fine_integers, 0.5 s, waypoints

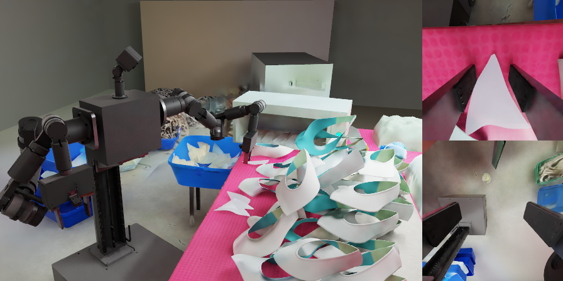R 371 -405 180, 3 3 -100, 0 -100 -3, 86. L 255 659 18, -10 -6 -99, -39 92 -2, 42. Base. Head 46 46. Camera 1404 -866 827, -64 69 -34, 73 68 0
37087,-40478,17968,-31077,17,-518,8600,25451,65889,1785,6101,-29710,624,4193,0,0,0,7977,7968

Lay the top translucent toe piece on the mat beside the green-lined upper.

37101,-40462,17954,-31075,15,-527,8600,25417,65901,1578,6095,-29714,625,5512,0,0,-1,7960,7974
